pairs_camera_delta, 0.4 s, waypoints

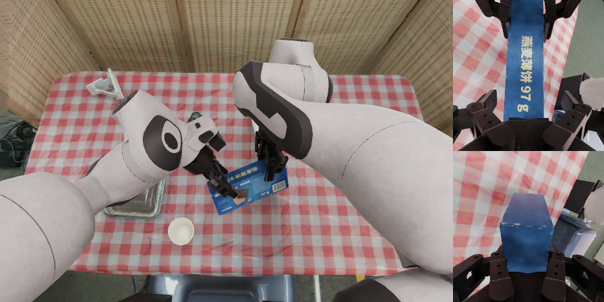R 103 51 716, -10 83 55, 33 55 -77, 42. L 8 83 695, 60 53 59, 31 53 -79, 85. Camera 863, 0 -36 -93

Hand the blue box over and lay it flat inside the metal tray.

R: position x=+0 y=+0 z=+0 grip=-40 | L: position x=+7 y=-2 z=+11 rotation rx=+1.5 ry=-0.2 rz=+0.4 grip=-43
